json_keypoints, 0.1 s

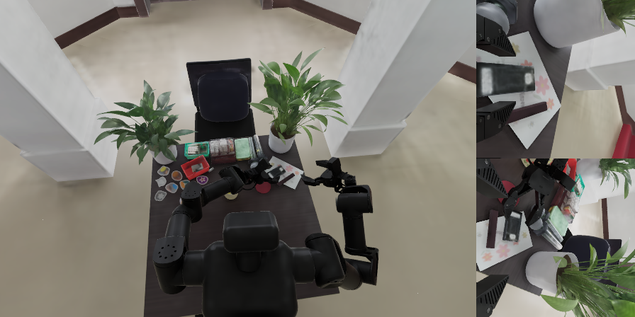R 478 -332 217, 63 52 -58, 63 -77 0, 108. L 556 -200 41, 42 -66 -62, -88 -47 -9, 71. Camera -106 32 1323, 51 -2 -86, -4 -100 0
{"right": {"points": [402.6, -394.0, 286.1, 437.9, -282.6, 216.7, 518.8, -381.6, 216.7]}, "left": {"points": [505.1, -120.4, 115.0, 515.6, -221.7, 36.8, 595.6, -178.5, 44.9]}}

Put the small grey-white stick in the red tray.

{"right": {"points": [402.5, -393.7, 286.2, 438.0, -282.4, 216.7, 518.8, -381.4, 216.7]}, "left": {"points": [506.2, -120.7, 133.1, 526.4, -216.9, 56.0, 587.2, -184.1, 62.1]}}
